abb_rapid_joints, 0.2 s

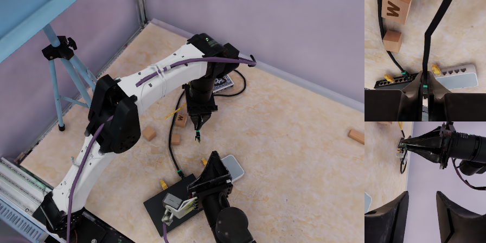R joints 57 104 34 62 9 -90, 301 48 136, 65 75 -14, 9 11 99, 39. L joints -19 138 133 -89 -2 -55, 397 142 89, -7 5 -100, 58 -81 -8, 5. Camera 65 -2 762, 41 24 -88, 50 -86 0
T_ROB_R: MoveAbsJ [57.0,103.8,34.1,62.1,8.5,-90.3], vmax, fine, tool0;
T_ROB_R: g_MoveTo 38.8;
T_ROB_L: MoveAbsJ [-19.4,137.8,132.9,-88.9,-1.8,-55.1], vmax, fine, tool0;
T_ROB_L: g_MoveTo 5.0;

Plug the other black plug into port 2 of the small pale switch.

T_ROB_R: MoveAbsJ [55.7,109.3,43.0,58.4,6.6,-90.5], vmax, fine, tool0;
T_ROB_R: g_MoveTo 40.0;
T_ROB_L: MoveAbsJ [-18.1,130.1,128.1,-88.4,-0.2,-67.3], vmax, fine, tool0;
T_ROB_L: g_MoveTo 0.0;
